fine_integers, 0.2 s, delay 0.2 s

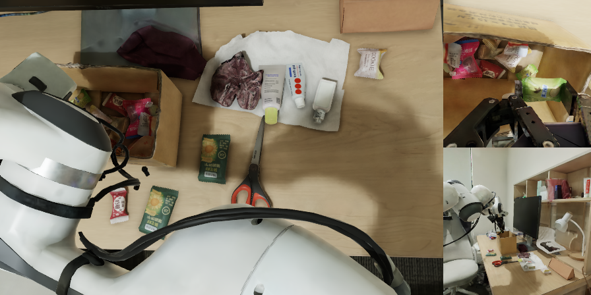R 692 479 176, 25 17 -95, 4 98 19, 47. Camera 469 132 868, 19 12 -97, -14 -98 -15
69208,47899,17622,905,28819,2671,4674

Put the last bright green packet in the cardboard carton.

69296,48100,17531,909,28800,2640,4736
